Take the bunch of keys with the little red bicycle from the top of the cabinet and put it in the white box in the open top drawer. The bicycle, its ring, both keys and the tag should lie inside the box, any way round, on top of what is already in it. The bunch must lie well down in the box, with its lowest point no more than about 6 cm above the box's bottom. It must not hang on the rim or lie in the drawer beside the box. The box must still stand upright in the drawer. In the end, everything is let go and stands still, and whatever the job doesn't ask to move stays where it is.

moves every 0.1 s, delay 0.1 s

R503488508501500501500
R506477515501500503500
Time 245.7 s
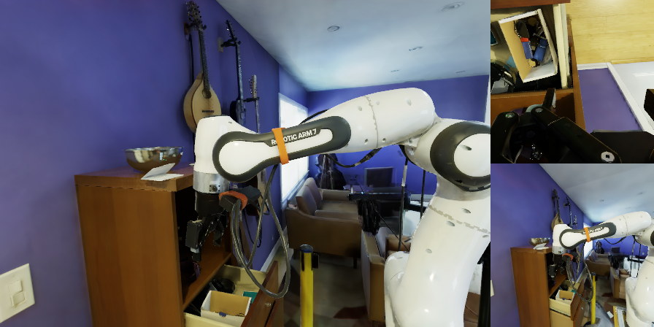C507 R472582396488599503456497410087e597516366

R511458527503499505500
R516443537504498506500
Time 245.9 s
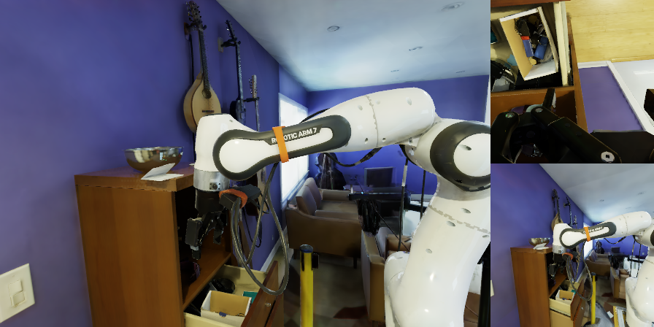C507 R472579399485599503455497411087e598516366

R522433543505498506500
R524430544505498506500
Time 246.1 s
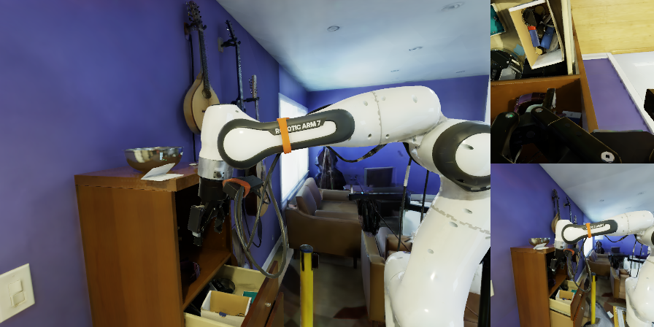C507 R474570405481598505456496410087e601516366

R525431544505497505500
R524432543505497505500
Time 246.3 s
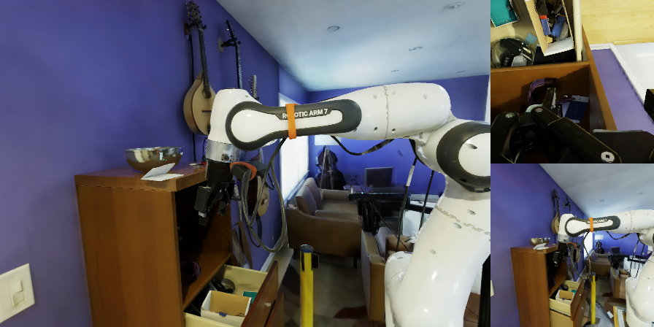C507 R477559411477597507456496410087e603516366

R523434544505497505493
R521434544505497505493
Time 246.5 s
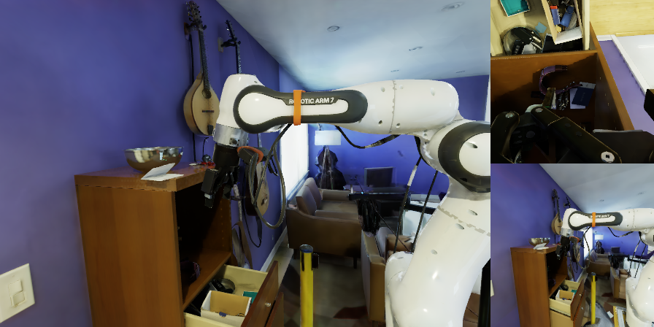C507 R479549417473596509457497410084e604517366

R521434545505497504490
R520434545505497504495
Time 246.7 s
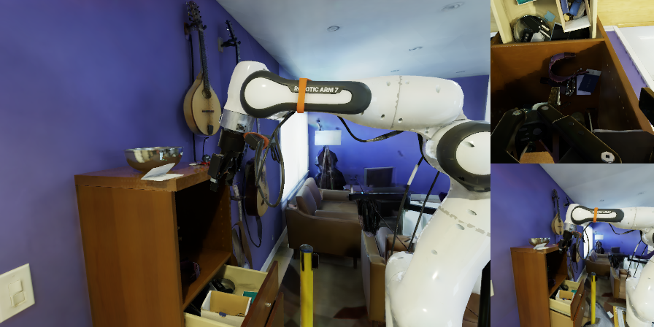C507 R482540423469594511458497409078e605517367

R515438550505498504491
R509441555505498504495
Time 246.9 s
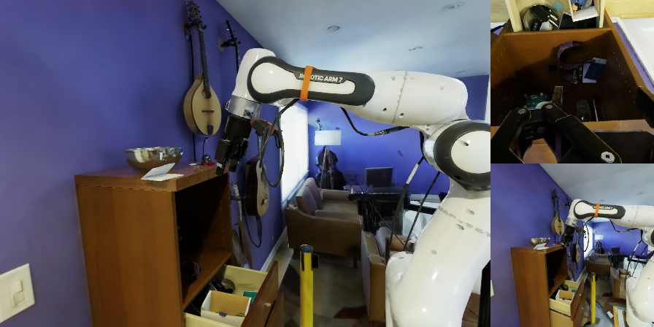C507 R485530430465593513459497409073e604517368

R501455556504498503491
R494467554503498502495
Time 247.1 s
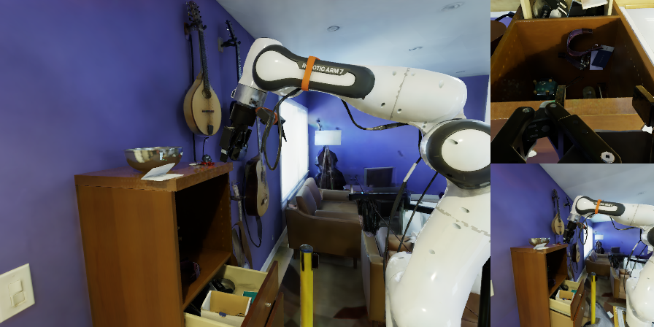C507 R487522438462591516459499409068e602516370

R488476551502497501495
R488485536501497500500
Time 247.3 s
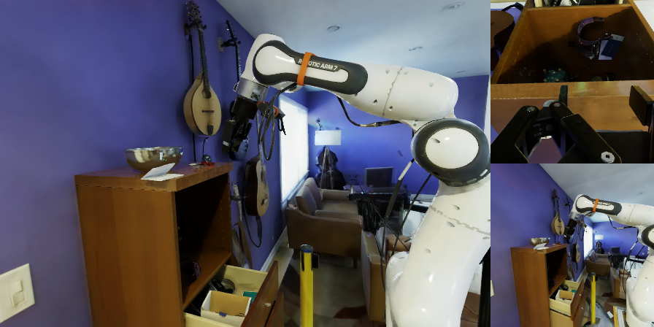C507 R486518445460590518459500409063e598516372

R485490535501497501495
R483493536501497502495
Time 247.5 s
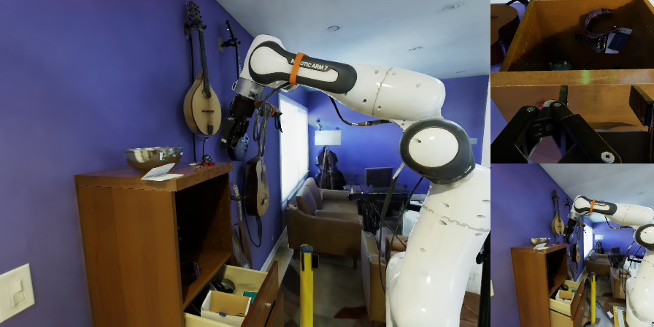C507 R484517451460590519459501409063e594515375

R481493542501497503495
R484494536501498503500
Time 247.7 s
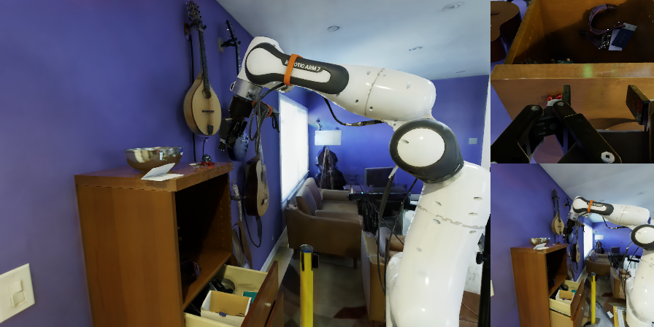C507 R482517455459589518460500408058e591515377

R481496539501498502495
R477498540501498502495
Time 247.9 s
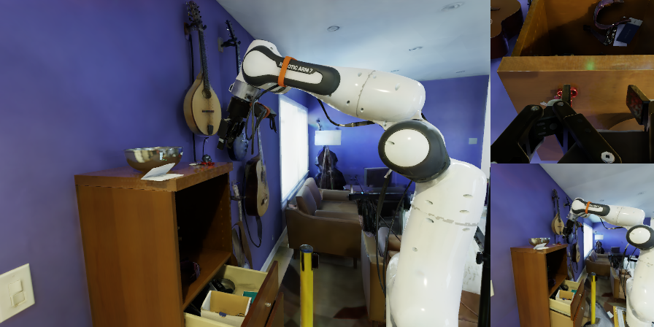C507 R481517460459589519460500408057e587516379

R475498542
R477498537
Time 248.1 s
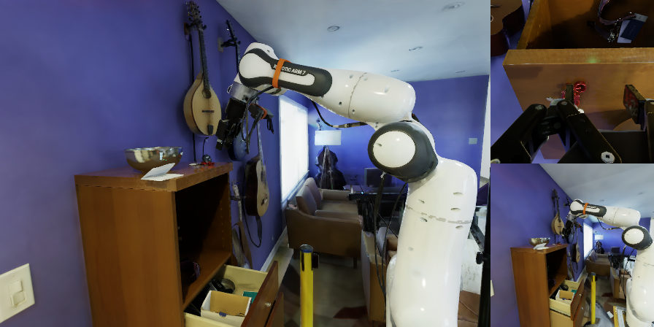C507 R478518465458589518460500408053e583516382

R479498535
R482497530
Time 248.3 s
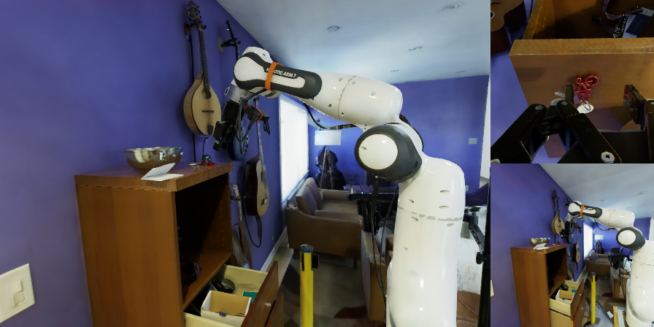C507 R475519470458589519460500408053e579517385

R485497526
R488497523
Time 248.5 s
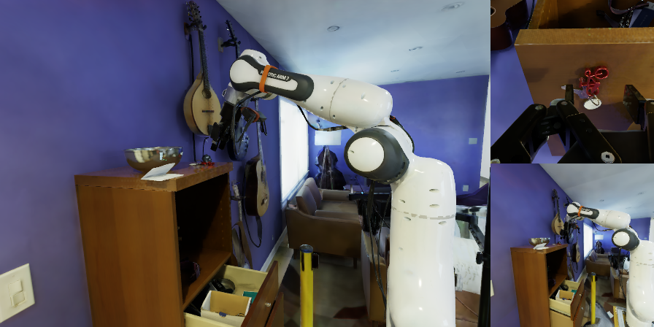C507 R473519474457588519460501408053e575518388

R490497519
R493497515
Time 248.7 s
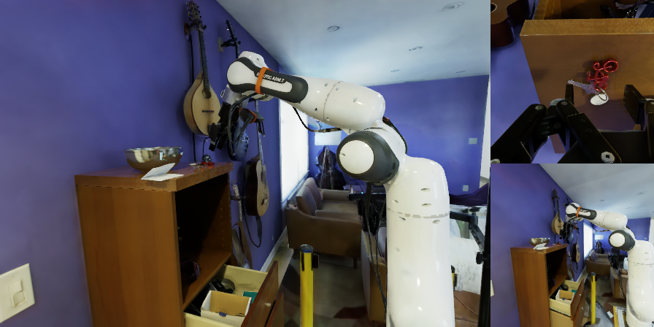C507 R471519477457588520460501408053e573519390

R495498512
R496498510
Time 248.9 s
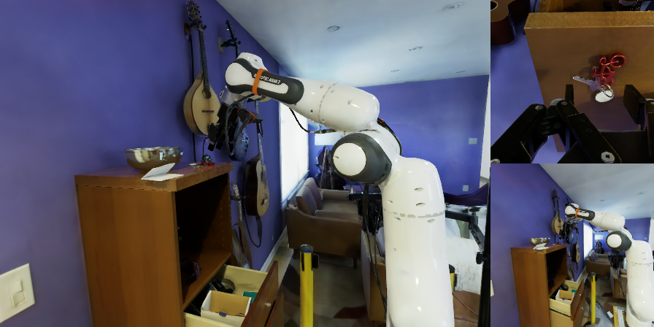C507 R470519479457588520460501408053e571520391

R496498510
R496498510
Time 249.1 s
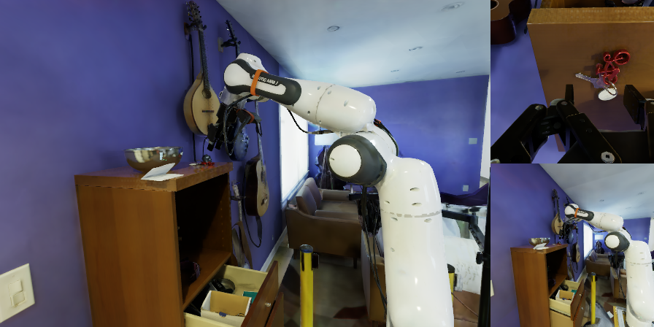C507 R469519480457588520460501408053e569521392

R498498508
R499499505
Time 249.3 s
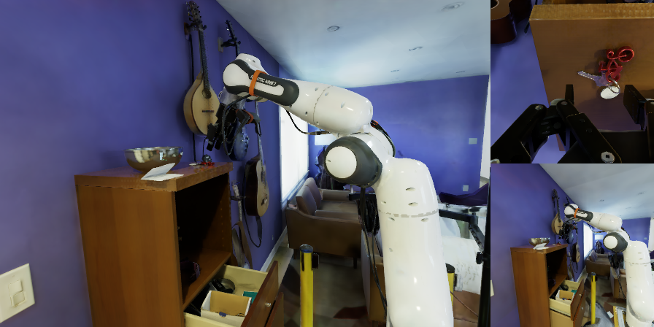C507 R469519481457588520460501408053e568521393

R500498503
R501498501
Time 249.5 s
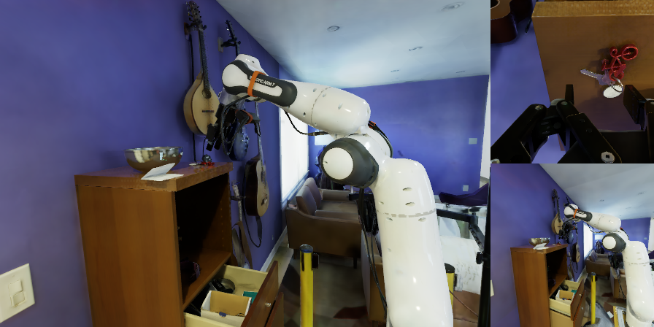C507 R468519482457588520460501408053e567522394

R502498500
R502498500
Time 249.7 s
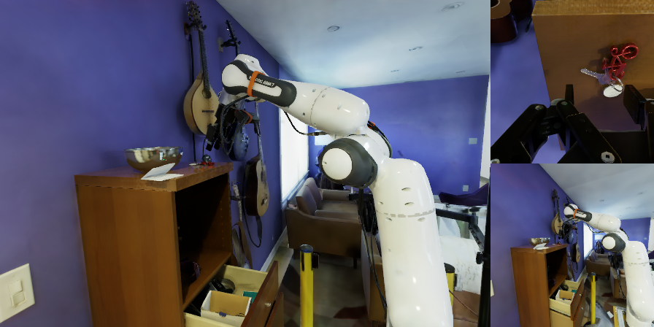C507 R468519482457588520460501408053e567522394

R502499501
hold
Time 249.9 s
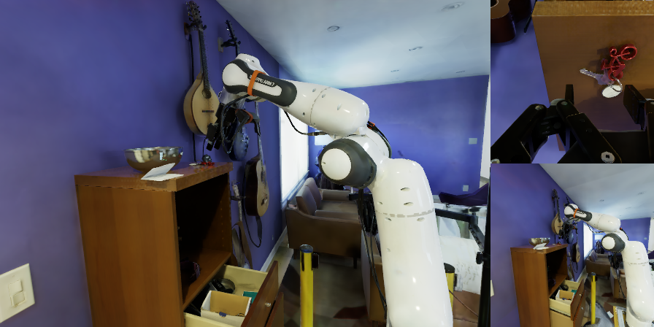C507 R469518482457588519461501408053e567522395

hold
hold
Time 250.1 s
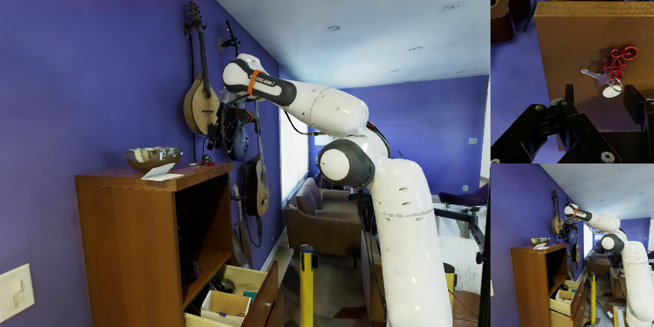C507 R469518482457588518462500408053e566522395

hold
hold
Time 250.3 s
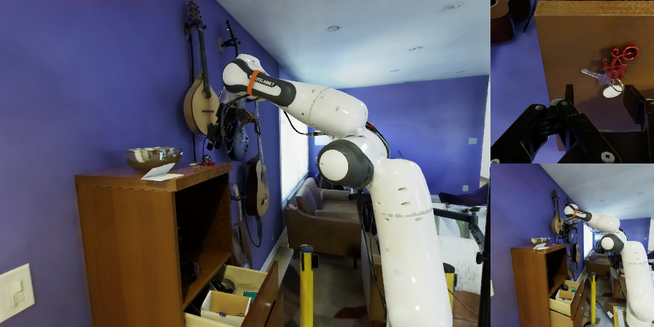C507 R468519482457588518462501408053e566523395

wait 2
R499504493500506500500
R497508487500513500500
R495513481500519500500
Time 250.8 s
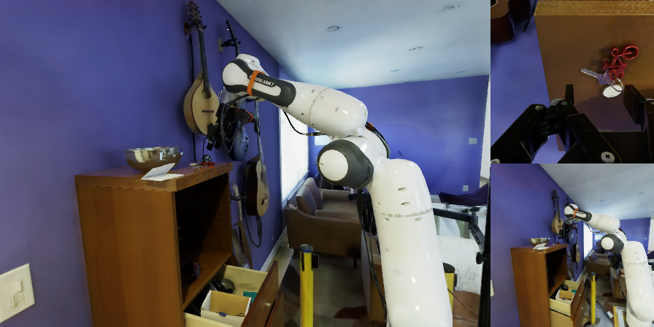C507 R468519482458589519459500409053e566522395

R493517476500522500500
R494520477500519501500
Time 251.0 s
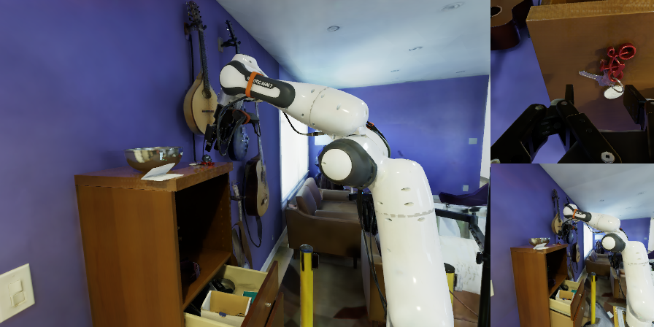C507 R467521480460589523450500413053e567521393

R497522483501515501500
R500522489501511501500
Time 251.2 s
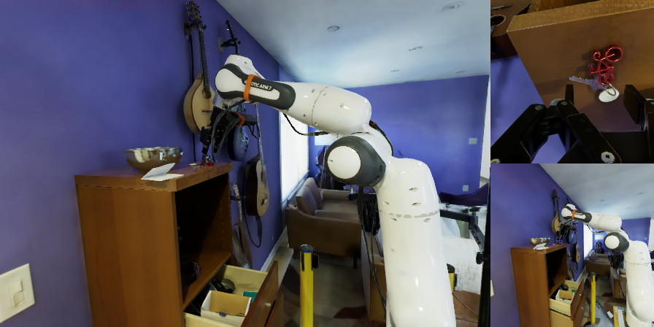C507 R465523477462589525444500417053e569520390

R503517493502508501500
R503515494502505501500
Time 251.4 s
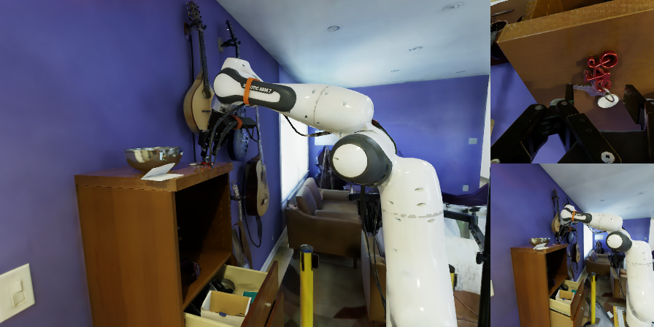C507 R465526477464589526441500419053e570520389

R502513494502504501500
R501512494502503501500
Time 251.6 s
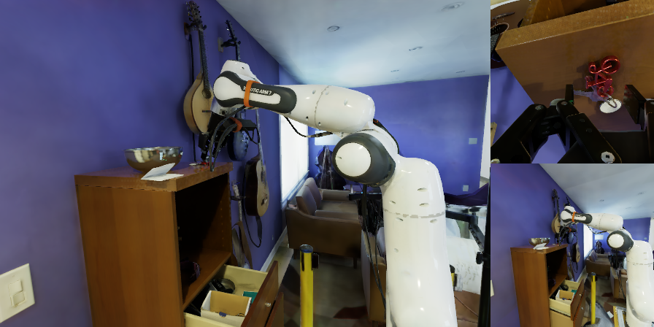C507 R465527477464589526440499420053e571519388

R500512495502503501500
R499512495503502501500
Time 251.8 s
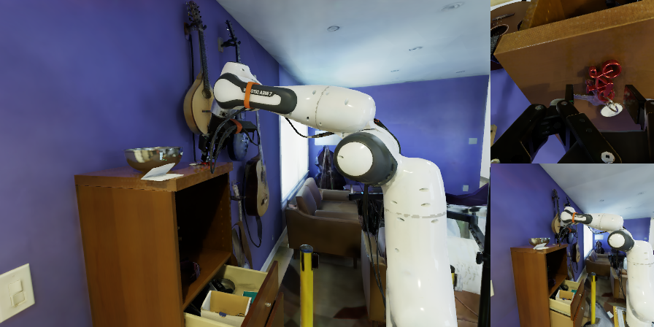C507 R465529477464590526440499420053e571519388

R499511495503502501500
R500508495503502501460
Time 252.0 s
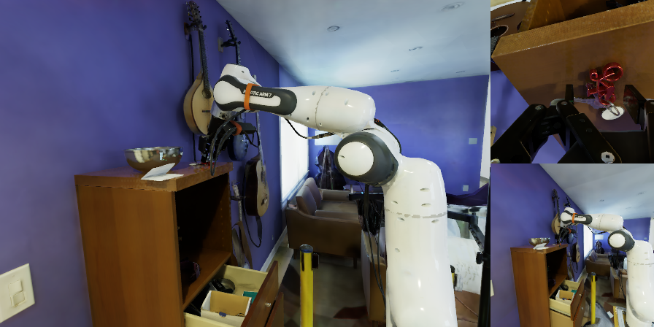C507 R464530477464589526440499420053e571519388

R501505494503502501460
R501503494503502501460
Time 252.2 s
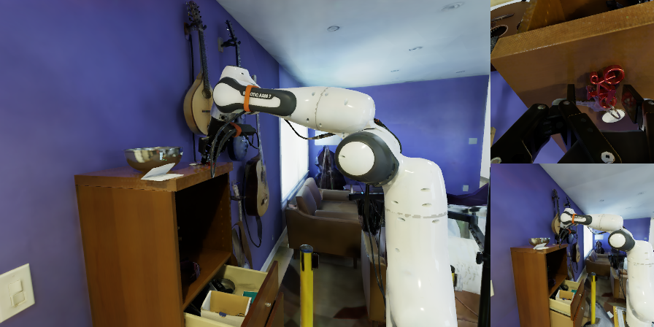C507 R464531477464590526440499420040e572519388

R501502494503502501460
R501502494503502501469
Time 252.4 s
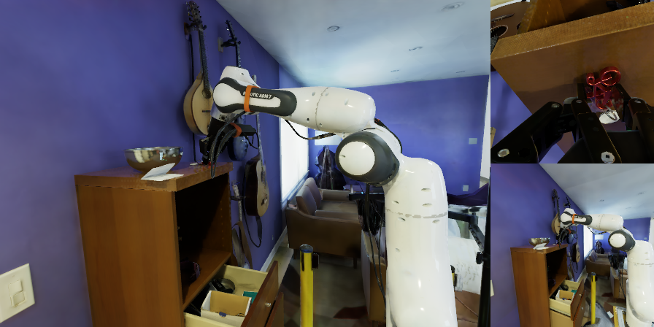C507 R464531477464589526440499420027e572519388

R501502494503502501472
R501504494502502501472
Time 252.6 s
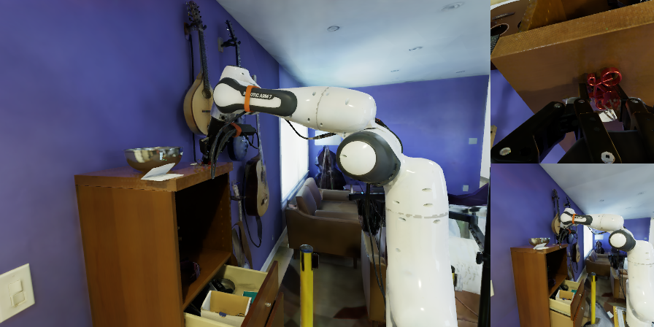C507 R464530477463589528439500420027e573519387

R502507495500502500472
R502509497
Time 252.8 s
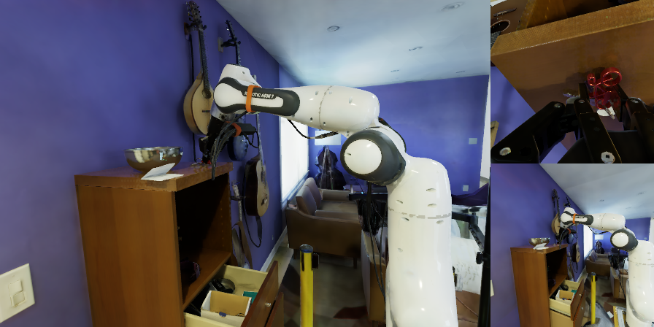C507 R464529476463588530439501421027e574518386

R501509500
R500506502
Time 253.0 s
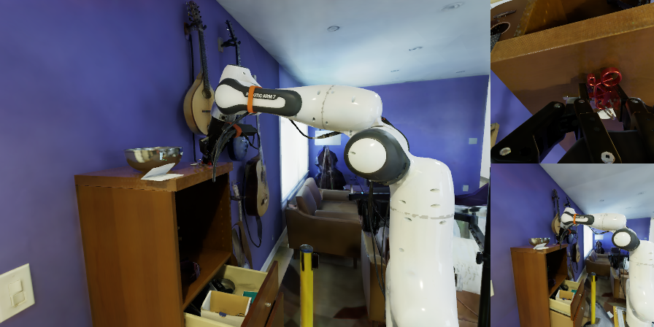C507 R465531475463588529438500421027e575518385

R499503502
R499503502
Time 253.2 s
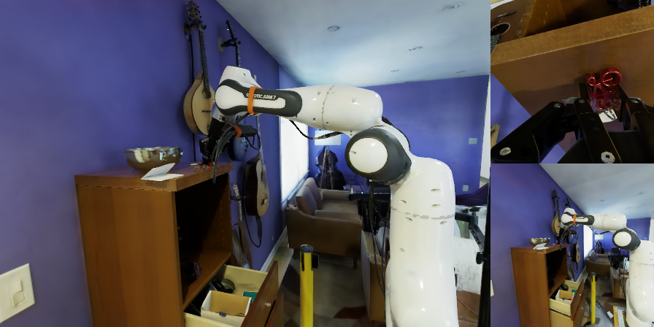C507 R465531475463588529438500421027e575518385

R499503502
R499503502
R499503502
R499503502
R499503502
R499503502
R500503502
R504493499
R508483497
R517465492
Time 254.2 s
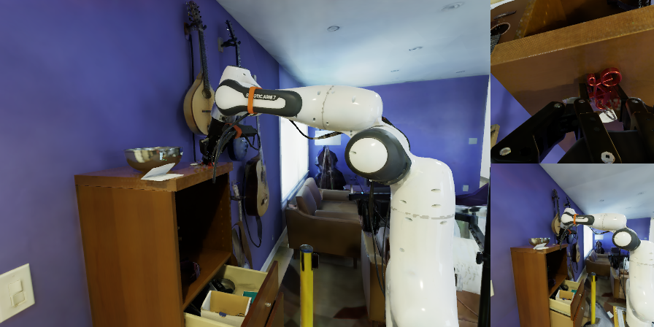C507 R465531475463588529438500421027e575518385

R525448489
R536436480
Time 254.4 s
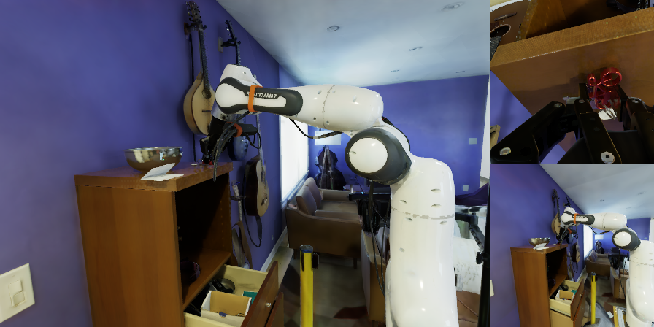C507 R467527474464589529438500422027e576518385

R543432472
R545446466
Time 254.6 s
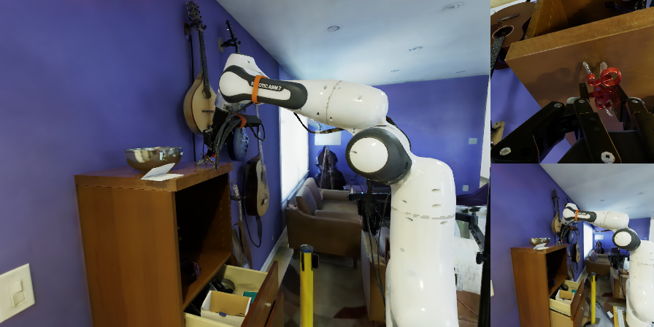C507 R472519471464589529438500422027e577517385

R543462462
R539476459
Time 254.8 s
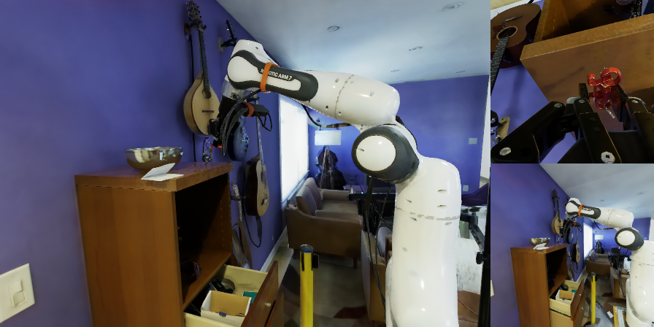C507 R478512467464588530438501422027e580517383

R528487466
R525503465499497499490
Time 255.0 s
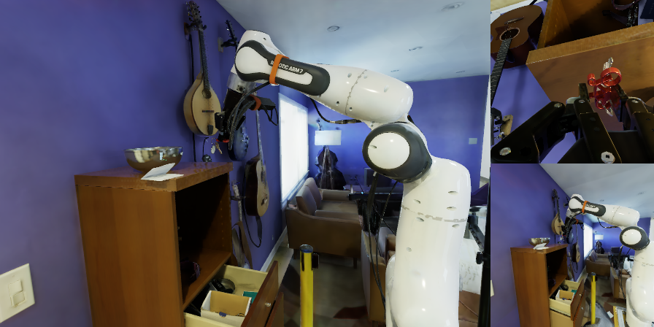C507 R482509462464588530438501422027e584516380

R524515463499496498490
R526523460498494497490
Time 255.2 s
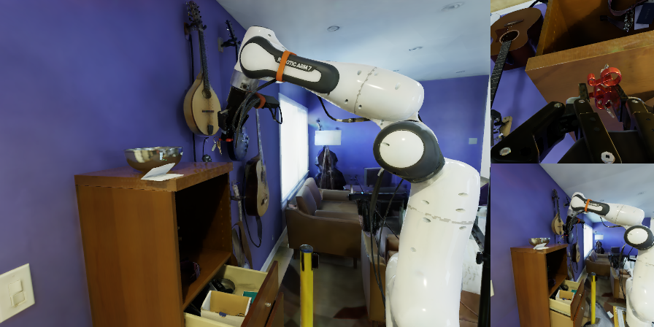C507 R485511459465589529439501421027e589516378

R521517467499495499490
R516522471499495500490
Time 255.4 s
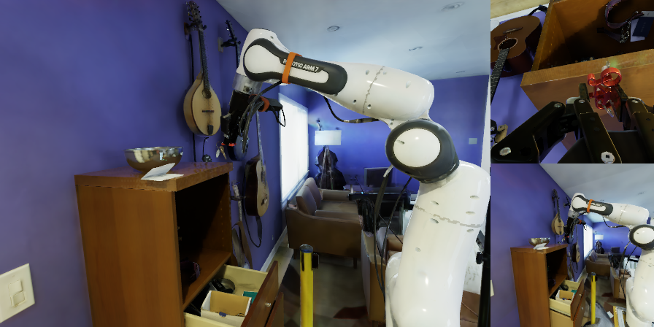C507 R488515454466590526441501419027e593515376

R510528476500494500490
R506537477500493499490
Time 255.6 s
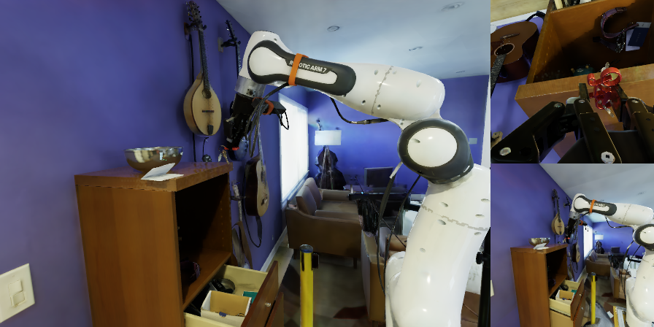C507 R489519450467591525442501418027e597516374

R504529482501494500490
R503530484501493500490
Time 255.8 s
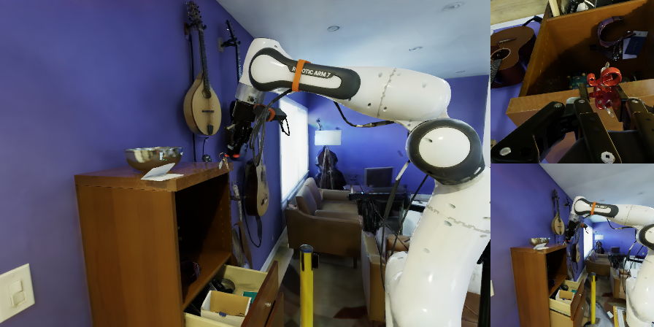C507 R489525448468592523444501417027e600516372

R502531485501492500490
R501535485500491499490
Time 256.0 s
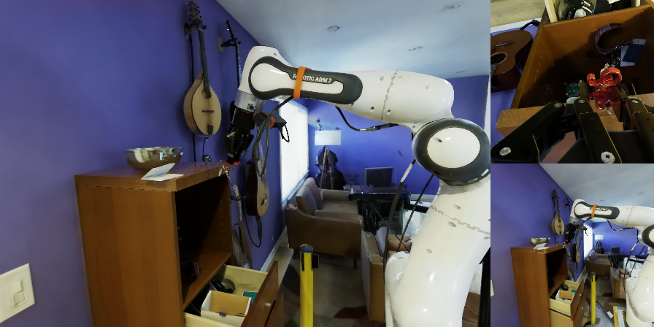C507 R489531446469592522446501416027e602516371

R501526488501492500490
R500527488501492500490
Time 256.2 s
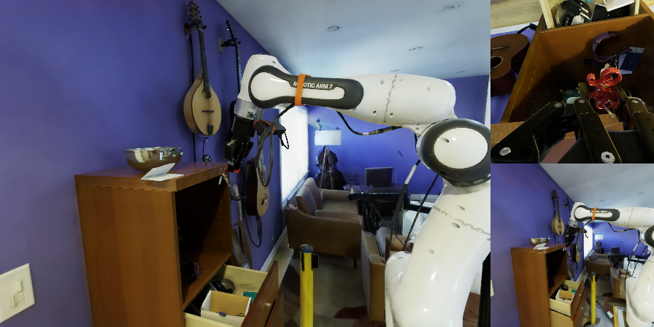C507 R489537444470593520448502415027e604516370

R499528487501491500490
R499533485500491500490
